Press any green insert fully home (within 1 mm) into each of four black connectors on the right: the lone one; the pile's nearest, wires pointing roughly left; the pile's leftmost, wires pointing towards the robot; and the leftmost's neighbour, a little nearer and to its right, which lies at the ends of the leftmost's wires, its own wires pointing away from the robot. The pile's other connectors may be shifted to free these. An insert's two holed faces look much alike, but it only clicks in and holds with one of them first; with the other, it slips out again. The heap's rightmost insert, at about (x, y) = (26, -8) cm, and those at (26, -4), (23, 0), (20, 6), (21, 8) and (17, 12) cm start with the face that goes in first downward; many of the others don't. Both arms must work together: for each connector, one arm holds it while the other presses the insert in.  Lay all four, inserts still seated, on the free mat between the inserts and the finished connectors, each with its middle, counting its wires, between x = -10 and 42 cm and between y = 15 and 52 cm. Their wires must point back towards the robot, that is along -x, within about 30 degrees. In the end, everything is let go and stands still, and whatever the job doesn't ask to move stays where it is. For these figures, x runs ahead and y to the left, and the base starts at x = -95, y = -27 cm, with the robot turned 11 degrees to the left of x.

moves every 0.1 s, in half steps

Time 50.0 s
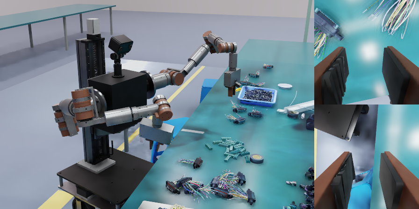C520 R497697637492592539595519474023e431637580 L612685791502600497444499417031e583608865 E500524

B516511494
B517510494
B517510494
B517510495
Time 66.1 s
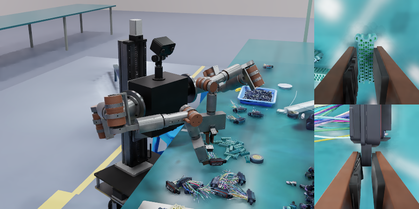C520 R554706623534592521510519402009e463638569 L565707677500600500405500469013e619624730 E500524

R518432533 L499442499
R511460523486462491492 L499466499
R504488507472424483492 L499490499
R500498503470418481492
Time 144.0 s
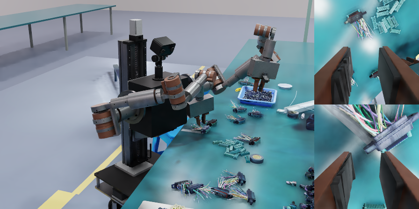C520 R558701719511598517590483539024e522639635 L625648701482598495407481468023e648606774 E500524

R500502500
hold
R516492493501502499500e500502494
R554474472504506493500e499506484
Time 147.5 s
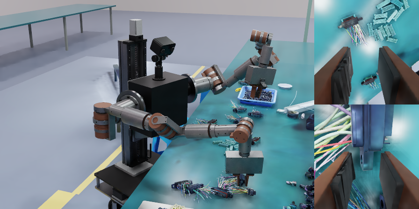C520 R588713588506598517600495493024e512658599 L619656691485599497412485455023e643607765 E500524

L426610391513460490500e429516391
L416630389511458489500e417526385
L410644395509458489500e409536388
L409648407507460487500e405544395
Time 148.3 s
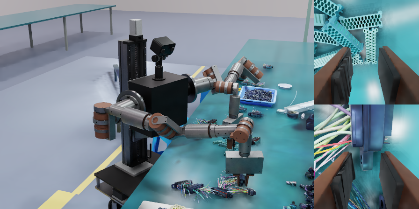C520 R588713588506598517600495493024e512658599 L587706656500600500445500417023e611620729 E500524

L484522493e483512489
L499506499
hold
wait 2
L499510493
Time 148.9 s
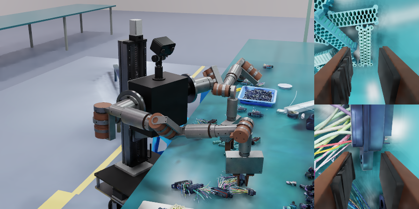C520 R588713588506598517600495493024e512658599 L586708655500600500446500416023e609622727 E500524

L499518487
L500518489500498500500
L499516493
L500514497
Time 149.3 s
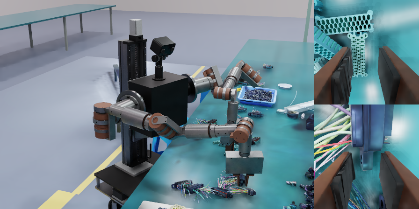C520 R588713588506598517600495493024e512658599 L586711653500600499447500415023e608624725 E500524

L500510500
L496506496
L494506491e501520490
L493504487e500522489
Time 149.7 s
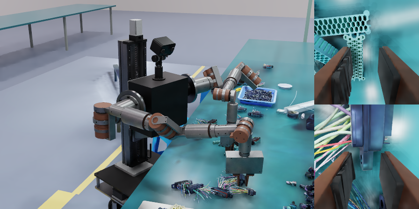C520 R588713588506598517600495493024e512658599 L585712652500600500447500415023e608626724 E500524

L490502487
L490502487
L490502487
L494502491
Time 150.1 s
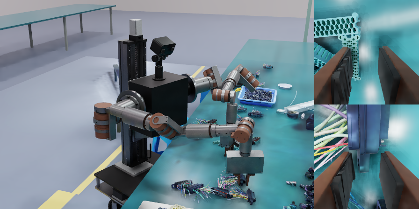C520 R588713588506598517600495493024e513658599 L584712650501600500448500415023e606629723 E500524

L496496496
L496488496
L500488500
L503490506e516502504
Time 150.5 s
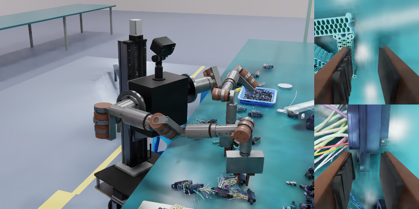C520 R588713588506598517600495493024e513658599 L584711649500600499447500415023e605629723 E500524

L503494506e517504503
L501500504
L504502504
L504502504
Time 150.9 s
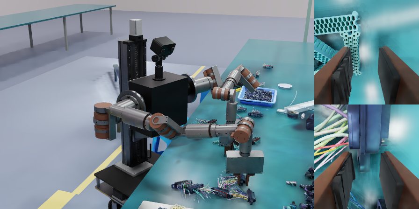C520 R588713588506598517600495493024e513658599 L584711650500600500447500415023e608629723 E500524

L503500503
L501500504
L501502504
L503502503
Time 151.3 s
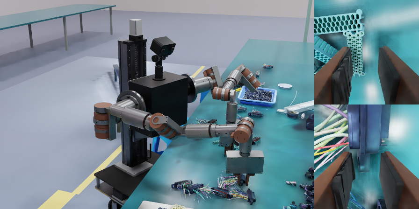C520 R588713588506598517600495493024e513658599 L584711651500600500447500415023e608629724 E500524

L503502503
L503500503e514506500
L504500504e514508500
L501502504
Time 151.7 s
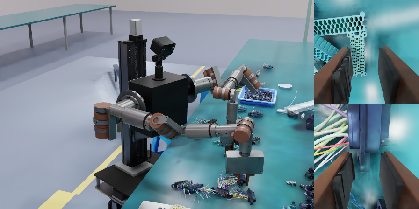C520 R588713588506598517600495493024e513658599 L585711652500600499447500415023e611629724 E500524

hold
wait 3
Le501500501
L503500503e504498501
L504500504e507498504
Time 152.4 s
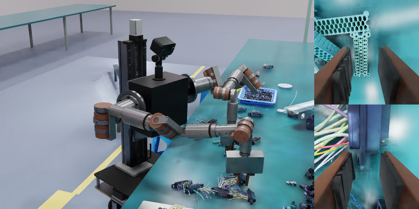C520 R588713588506598517600495493024e513658599 L586711652500600500447500415023e611629724 E500524

L503500503e504498501
hold
hold
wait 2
L500506500e501502499
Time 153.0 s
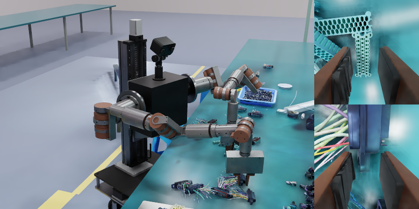C520 R588713588506598517600495493024e513658599 L586711653500600500447500415023e612629724 E500524

L499514501e503506497
L499516501e503506497
L499508501e501504499
hold
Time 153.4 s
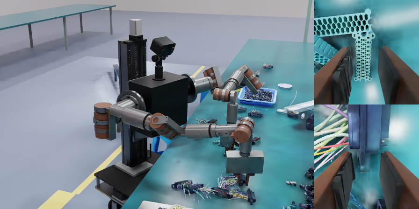C520 R588713588506598517600495493024e513658599 L585713653500600499447500415023e612630724 E500524

hold
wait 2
R497500497e500498500
R496500493500502500500e496502496
R496500493e499504496
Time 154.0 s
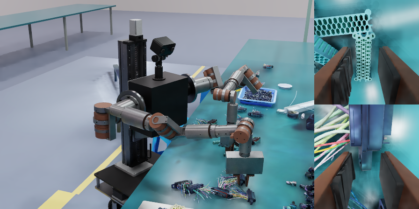C520 R588713587506598516600495493024e512658599 L586713653500600499447500415023e612630724 E500524

Re499502499
hold
hold
hold
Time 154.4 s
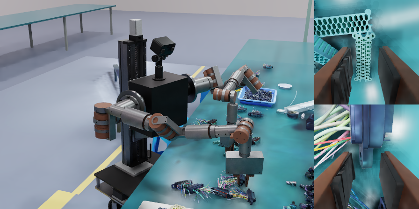C520 R588714587506598516600495493024e512658598 L586713653500600499447500415023e612630724 E500524

hold
R500500500500500500476 L501500499500500500477
R500500500500500500476 L500502500500500500477
R500500500500500500490 L500502500500500500487
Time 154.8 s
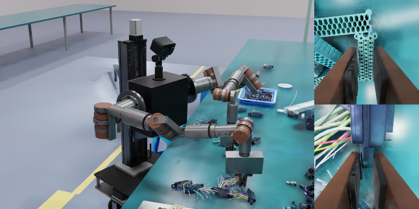C520 R587713587506598516600496492011e512658598 L586713653500600500447500415013e612630724 E500524

R500500500500500500490 L500500500500502500487
R500500500500500500490 L500500500500502500487
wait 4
R498468513 L500474500
R498436524 L500450500
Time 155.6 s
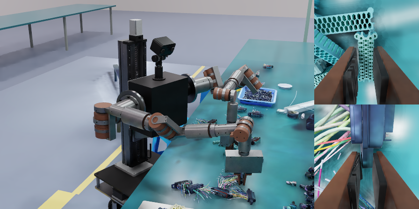C520 R587710588505598517600496492009e512657599 L586711653500600500446500416013e612629725 E500524

R502426534 L499440499
R507428544500500500492 L499440499
R505460528500500500492 L500466497
R503488509499500499492 L500492497
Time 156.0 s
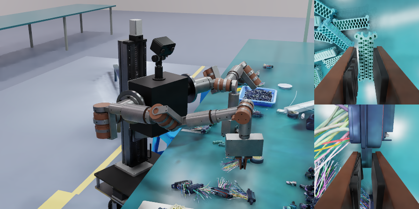C520 R588698595506599516600495492009e513650602 L586701653500600499447499415013e610625726 E500524

L500500500
hold
hold
hold
L503496503500502503490e510496504
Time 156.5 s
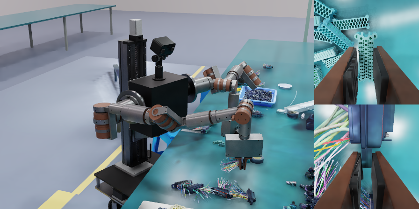C520 R588698595506599516600495492008e513650602 L586701653500600499446499416013e612625727 E500524

L515484507497508511490e534490517
L531466514494516523490e569482536
L541448524488522531490e594476556
L548434532481528538490e611476576
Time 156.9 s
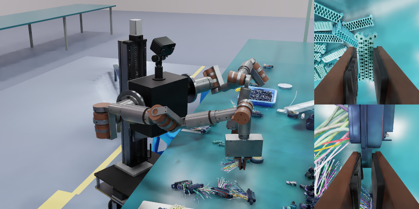C520 R588698595506599516600495492008e513650602 L592693657481598495435483425013e626622735 E500524

L551422540474530539490e618480592
L552414547469530539490e616488604
L548410551463530536490e607496611
L542414551463526531490e592504608
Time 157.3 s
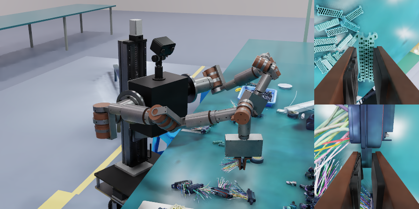C520 R588698595506599516600495492008e513650602 L601676666452586480430449450013e648620755 E500524

L536424548466520525490e573508597
L527442538470514518490e553510580
L517464526482508510490e532508550
L506486511493502504490e511504520
